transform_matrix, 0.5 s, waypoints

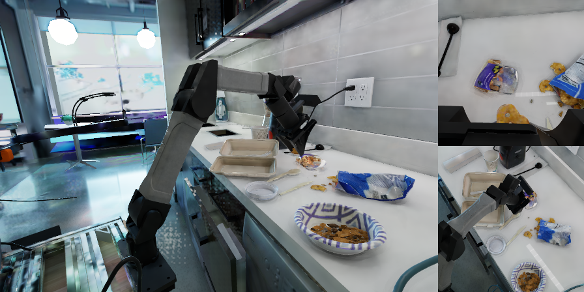R 526 -24 83, 61 -20 -77, -35 -94 -4, 51. Camera -103 -444 283, 58 78 -23, 80 -60 -4
matrix: 0.710 -0.349 0.612 0.526 -0.291 -0.936 -0.196 -0.024 0.641 -0.039 -0.766 0.083; gripper: 0.051

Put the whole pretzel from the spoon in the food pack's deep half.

matrix: 0.705 -0.237 0.668 0.524 -0.203 -0.971 -0.130 0.015 0.680 -0.044 -0.732 0.103; gripper: 0.049
